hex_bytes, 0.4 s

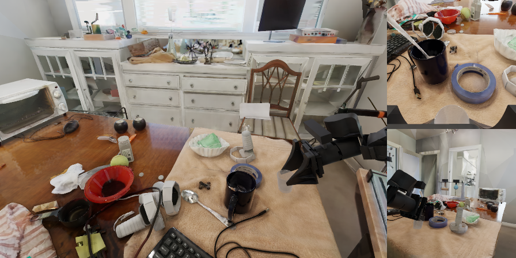R 289 426 422, -90 43 2, 5 7 100, 46. Camera 489, 0 51 86, 100 0 0

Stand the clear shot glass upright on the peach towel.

6CC7D882D7F88947D8FF0
